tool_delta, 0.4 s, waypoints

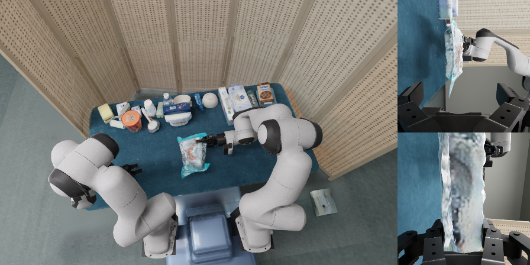R -1 1099 509, -99 9 -12, -9 -100 -1, 36. L -314 1066 349, 94 5 33, 5 -100 -1, 85. Camera 1225, 0 88 47, 100 0 0

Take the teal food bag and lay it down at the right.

R504484360496503503465 L498505488497498497499
